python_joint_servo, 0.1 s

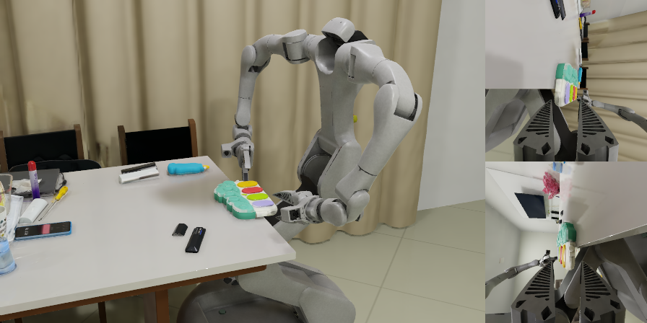R joints -9 -78 -156 -88 116 -5 73, 251 -206 35, 28 94 -22, -1 -22 -97, 66. L joints -9 82 161 -103 -114 15 -53, 267 134 51, 18 -93 -31, 5 -31 95, 65. Camera 969 1680 827, -33 -88 -34, -94 35 0
right.servo_j([-0.154, -1.367, -2.723, -1.535, 2.032, -0.085, 1.267])
right.gripper.move(0.066)
left.servo_j([-0.151, 1.430, 2.814, -1.795, -1.996, 0.261, -0.918])
left.gripper.move(0.065)

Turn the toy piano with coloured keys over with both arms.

right.servo_j([-0.186, -1.361, -2.725, -1.535, 2.072, -0.098, 1.284])
left.servo_j([-0.157, 1.443, 2.823, -1.800, -1.993, 0.264, -0.911])
left.gripper.move(0.066)
